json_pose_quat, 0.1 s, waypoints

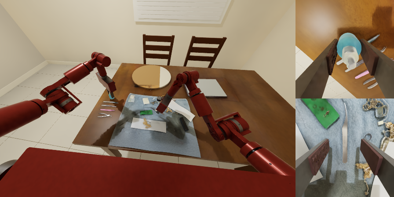R 523 -42 45, 11 23 -97, 91 -42 0, 51. L 615 333 52, 0 0 -100, -65 -76 0, 33. Base. Head 6 49. Camera 112 5 616, 66 6 -75, 9 -100 0
{"right": {"position": [0.523, -0.042, 0.045], "rotation": [0.070, -0.836, -0.533, -0.111], "gripper": 0.051}, "left": {"position": [0.615, 0.333, 0.052], "rotation": [0.001, -0.939, 0.345, 0.001], "gripper": 0.033}, "base": [0.000, 0.000, 0.000], "head": [0.099, 0.850]}

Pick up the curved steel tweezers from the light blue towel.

{"right": {"position": [0.522, -0.041, 0.037], "rotation": [0.068, -0.837, -0.532, -0.109]}, "left": {"position": [0.614, 0.333, 0.040], "rotation": [0.003, -0.938, 0.345, -0.001], "gripper": 0.000}, "head": [0.099, 0.849]}
